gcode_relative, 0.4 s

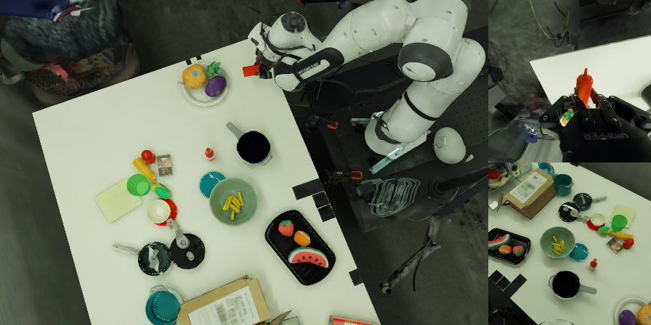R 365 -359 104, 22 -13 -97, 18 98 -10, 34. Camera 621 225 1452, -7 -20 -98, -95 33 0

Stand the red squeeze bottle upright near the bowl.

G91 G1 X8.4 Y92.5 Z25.6 A18.5 B10.7 C-17.9 S0.0
